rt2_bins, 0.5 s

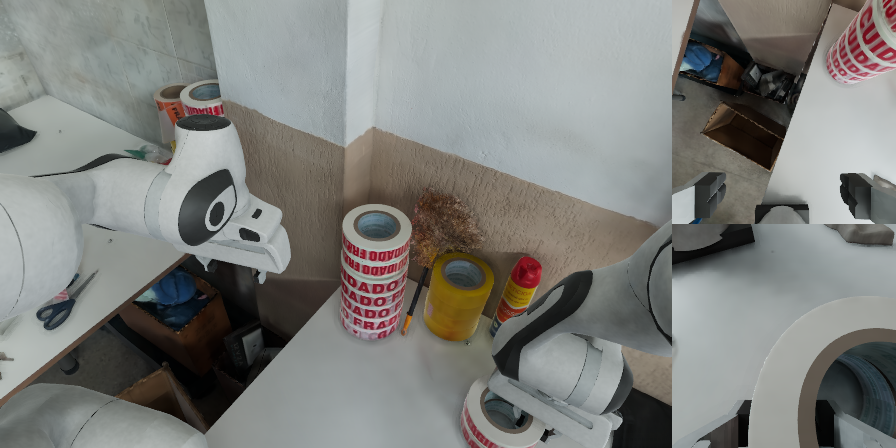R 311 -266 65, -29 12 -95, 37 93 0, 35. L 323 295 318, -1 0 -100, -2 -100 0, 78. Camera -126 -6 873, 73 19 -66, 26 -97 0

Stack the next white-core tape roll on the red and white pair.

0 128 128 129 127 128 128 0 128 128 128 128 128 128 0
